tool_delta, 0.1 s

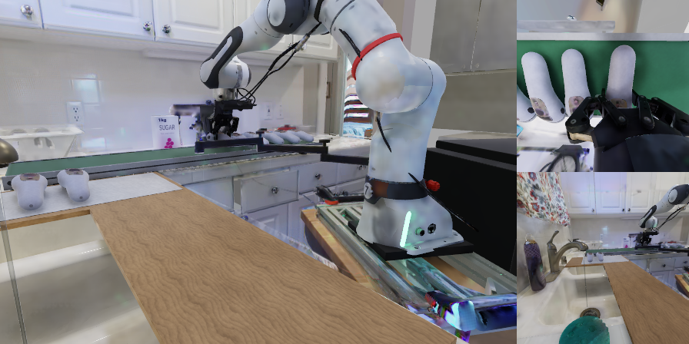R -151 156 1271, -8 99 13, -81 1 -59, 58. Camera 237, 0 22 97, 100 0 0

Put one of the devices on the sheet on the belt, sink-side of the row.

R493502505500498500460
